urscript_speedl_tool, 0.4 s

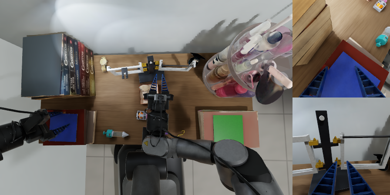R 28 594 131, 4 9 99, 100 0 -4, 21. L -397 601 -53, 48 83 28, 61 -10 -78, 60. Camera 700, -5 100 7, 100 5 0

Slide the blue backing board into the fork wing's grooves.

speedl(in_tool([0.000, -0.001, 0.000, 0.00, 0.00, 0.00]), a=5) # right
rq_move(198) # right
speedl(in_tool([0.002, -0.007, -0.006, -0.10, 0.11, 0.04]), a=5) # left
rq_move(103) # left
